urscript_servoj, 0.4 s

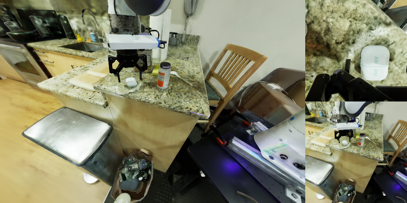R joints 26 27 22 -95 -10 121 57, 471 477 21, -1 2 -100, 11 99 2, 87. Camera 94 574 240, 65 -38 -66, -46 -89 6
servoj([0.4542, 0.4787, 0.3816, -1.6659, -0.1778, 2.1186, 0.9892])
rq_move(2)

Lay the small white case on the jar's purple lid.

servoj([0.4670, 0.4709, 0.3664, -1.6823, -0.2046, 2.1309, 1.0098])
rq_move(0)
